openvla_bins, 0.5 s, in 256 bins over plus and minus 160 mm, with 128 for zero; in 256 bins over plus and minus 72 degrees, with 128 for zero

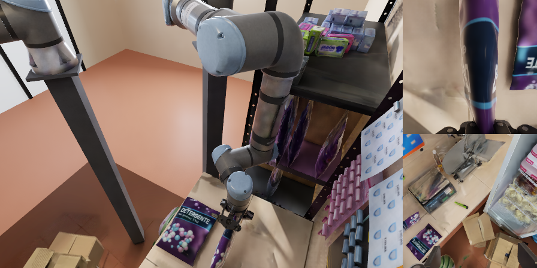R -483 -285 263, 13 94 30, -96 19 -19, 88. L 140 329 906, 8 59 81, -88 -34 33, 11. Camera 1064, 0 -72 -69

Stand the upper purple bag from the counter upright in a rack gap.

128 128 128 128 128 128 255 126 108 104 169 144 111 1
